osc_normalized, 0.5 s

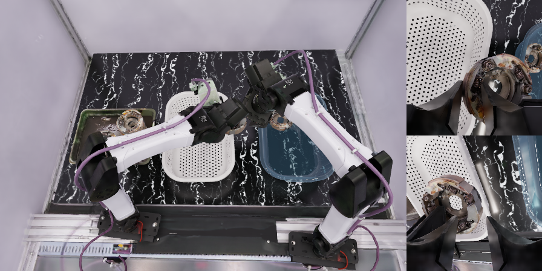R 312 -37 220, 41 22 -88, -24 -91 -34, 41. L 312 48 196, 77 9 -63, 33 -91 27, 28. Camera -161 -2 973, 47 10 -88, 13 -99 -4

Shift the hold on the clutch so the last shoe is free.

[0.018, 0.013, -0.066, -0.003, 0.002, -0.007, 0.05, 0.000, 0.000, 0.000, 0.000, 0.000, 0.000, 1.00]
